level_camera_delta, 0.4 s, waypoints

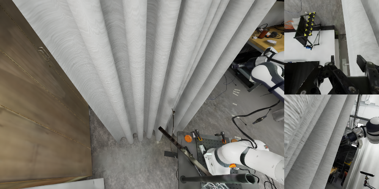R 667 582 635, -12 75 65, -98 3 -22, 55. Camera 1143, 0 83 55, 100 0 0

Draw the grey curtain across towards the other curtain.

R449502526530447521501
